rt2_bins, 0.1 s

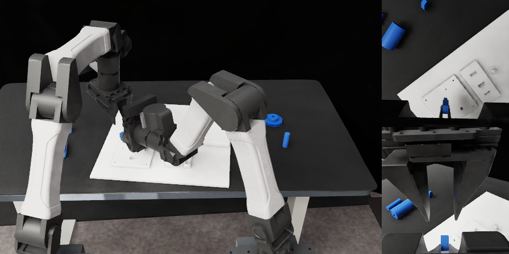R 376 98 68, 73 65 -20, 66 -75 -2, 10. L 390 112 130, 12 12 -99, 68 -74 0, 32. Camera -542 -43 776, 81 -4 -59, -5 -100 0

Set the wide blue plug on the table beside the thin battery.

0 128 128 128 128 128 128 255 128 128 128 128 128 128 146
